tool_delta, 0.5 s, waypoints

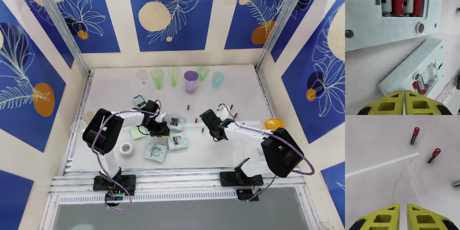R 253 887 495, 37 66 66, 92 -15 -37, 6. L -33 933 435, 66 74 -12, 72 -68 -15, 0. Camera 971, -1 86 52, 100 1 0

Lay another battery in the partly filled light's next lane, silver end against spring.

R529531547482515530499 L493491502503498497500
